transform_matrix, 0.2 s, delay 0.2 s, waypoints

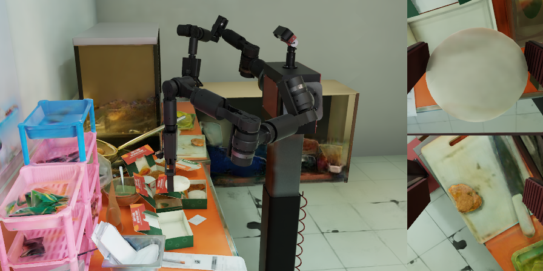R 374 -354 291, 12 18 -98, 83 -56 0, 84. L 488 447 182, 1 0 -100, -11 -99 0, 84. Camera 508 1778 859, -10 -93 -34, -99 10 0
right matrix: 0.549 0.827 0.121 0.374 0.808 -0.562 0.175 -0.354 0.213 0.001 -0.977 0.291; gripper: 0.084
left matrix: 0.994 -0.107 0.006 0.488 -0.107 -0.994 -0.003 0.447 0.006 0.002 -1.000 0.182; gripper: 0.084

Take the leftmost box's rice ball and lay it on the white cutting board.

right matrix: 0.549 0.828 0.116 0.374 0.809 -0.561 0.174 -0.354 0.209 -0.002 -0.978 0.291; gripper: 0.086
left matrix: 0.994 -0.108 -0.005 0.490 -0.107 -0.994 0.012 0.445 -0.006 -0.011 -1.000 0.183; gripper: 0.081
